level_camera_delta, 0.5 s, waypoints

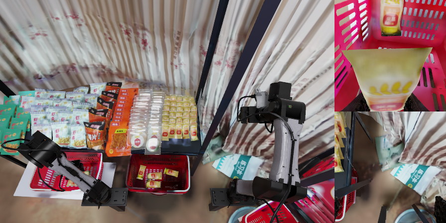R 380 663 428, -2 89 46, 100 1 1, 94. L -471 1095 293, 24 97 -4, -7 6 100, 33. Camera 1415, 2 83 56, 100 -2 0

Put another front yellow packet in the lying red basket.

R500500500500500500501 L493605530527499505496
